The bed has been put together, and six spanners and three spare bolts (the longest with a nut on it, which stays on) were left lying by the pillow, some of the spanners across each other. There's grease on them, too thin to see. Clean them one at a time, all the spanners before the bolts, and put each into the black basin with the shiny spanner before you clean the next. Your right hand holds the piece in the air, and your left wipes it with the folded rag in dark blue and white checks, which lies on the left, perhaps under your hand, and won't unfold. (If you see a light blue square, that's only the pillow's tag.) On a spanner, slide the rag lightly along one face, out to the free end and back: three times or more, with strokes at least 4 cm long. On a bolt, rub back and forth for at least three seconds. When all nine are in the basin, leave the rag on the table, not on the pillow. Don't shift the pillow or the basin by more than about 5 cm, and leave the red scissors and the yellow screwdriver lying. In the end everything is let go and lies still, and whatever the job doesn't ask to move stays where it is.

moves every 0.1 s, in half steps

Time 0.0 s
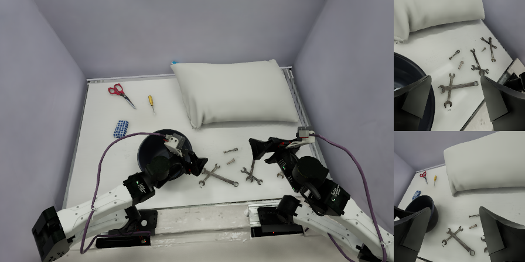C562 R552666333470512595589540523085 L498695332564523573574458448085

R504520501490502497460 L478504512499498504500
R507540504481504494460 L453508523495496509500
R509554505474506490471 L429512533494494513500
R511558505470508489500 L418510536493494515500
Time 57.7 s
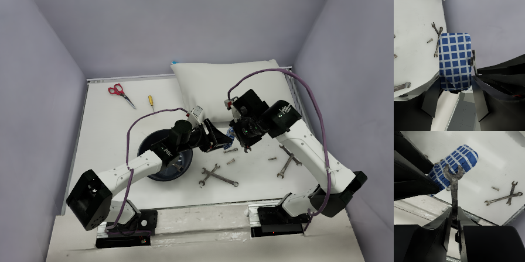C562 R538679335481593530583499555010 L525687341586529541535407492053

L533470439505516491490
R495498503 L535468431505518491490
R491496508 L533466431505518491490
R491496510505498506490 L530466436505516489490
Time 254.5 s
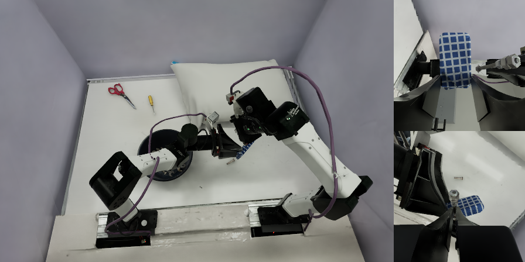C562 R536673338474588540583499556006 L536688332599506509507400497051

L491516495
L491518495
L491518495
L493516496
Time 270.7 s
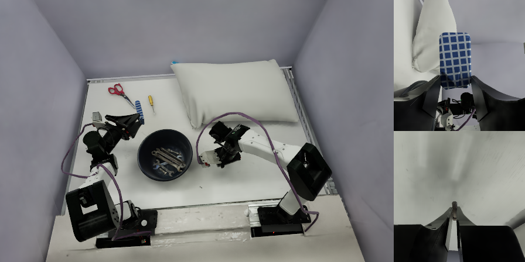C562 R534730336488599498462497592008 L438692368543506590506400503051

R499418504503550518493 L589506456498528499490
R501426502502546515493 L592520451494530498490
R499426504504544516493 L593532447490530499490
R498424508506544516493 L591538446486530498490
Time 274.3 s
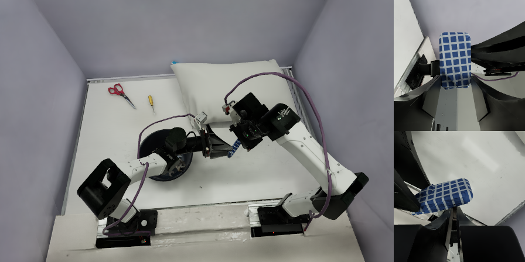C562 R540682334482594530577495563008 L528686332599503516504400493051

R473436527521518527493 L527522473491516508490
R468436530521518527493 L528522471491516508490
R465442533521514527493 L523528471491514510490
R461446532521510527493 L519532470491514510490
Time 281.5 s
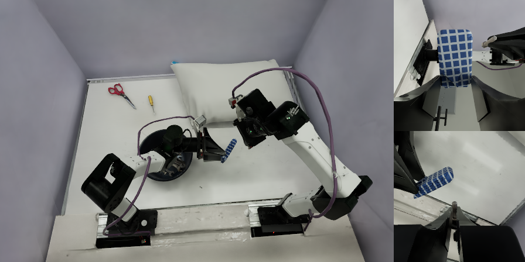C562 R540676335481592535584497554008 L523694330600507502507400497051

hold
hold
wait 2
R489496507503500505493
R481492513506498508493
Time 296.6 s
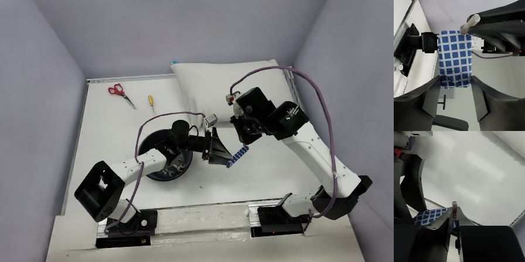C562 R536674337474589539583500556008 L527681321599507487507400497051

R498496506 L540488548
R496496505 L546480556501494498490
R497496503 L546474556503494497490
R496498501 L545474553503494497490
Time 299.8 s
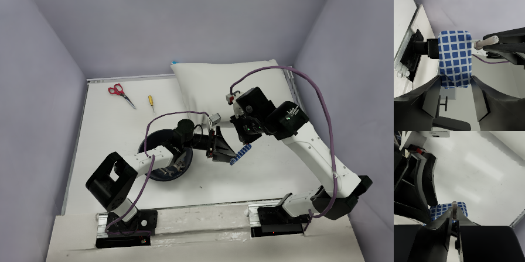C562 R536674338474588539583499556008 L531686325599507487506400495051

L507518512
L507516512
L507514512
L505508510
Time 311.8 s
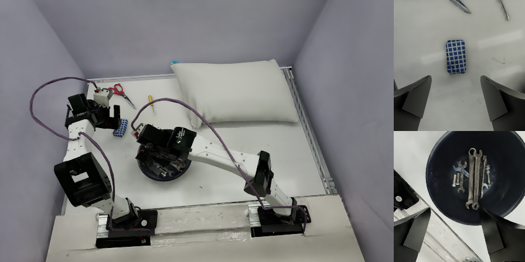C562 R464697326457587526554502584084 L402711379510573568599502484084

R497502503 L499508498
R497502503 L501508498
L501506498
L501506498
L501506498
L501506498
R499506502 L501506498
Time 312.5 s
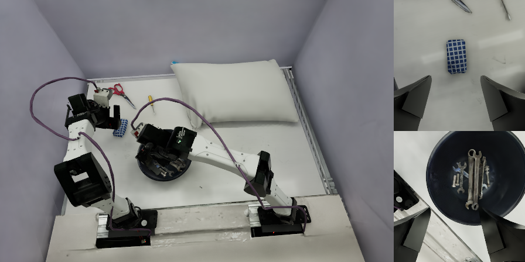C562 R464697326457586526554501584084 L402712379510573567599502484084

R500506500 L501506498
R500506500 L502506499
R500506500 L500506500
R500506500 L502506501
R500506500 L501506498
R500506500 L500504500
R500506500
R500506500
R500506500
R500506500
R500506500
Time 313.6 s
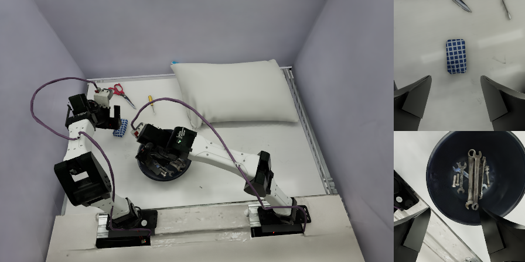C562 R464697326457586526554501584084 L402712379510574567599502484084

R500506500
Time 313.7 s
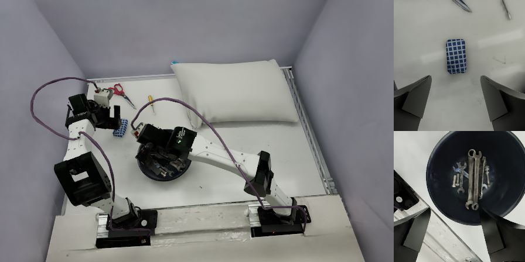C562 R464697326457586526554501584084 L402712379510574567599502484084

done
